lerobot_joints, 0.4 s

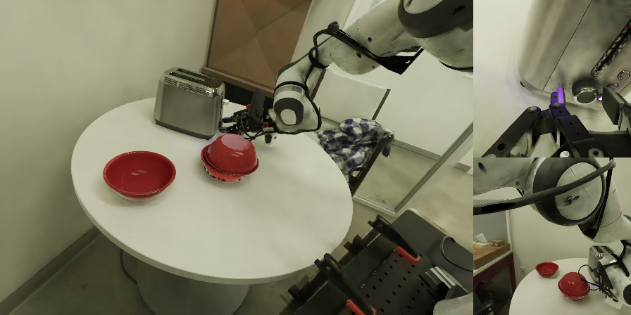R joints -26 70 13 -77 102 143 7, 782 -104 46, 76 46 -45, 63 -67 39, 43. Camera 174 413 455, 57 -60 -56, -59 -78 23
{"j1.pos": -25.6, "j2.pos": 70.0, "j3.pos": 12.7, "j4.pos": -76.8, "j5.pos": 101.6, "j6.pos": 143.0, "j7.pos": 7.5, "grip.pos": 50}

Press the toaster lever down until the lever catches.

{"j1.pos": -29.2, "j2.pos": 65.1, "j3.pos": 12.2, "j4.pos": -83.8, "j5.pos": 99.8, "j6.pos": 140.4, "j7.pos": 8.5, "grip.pos": 50}
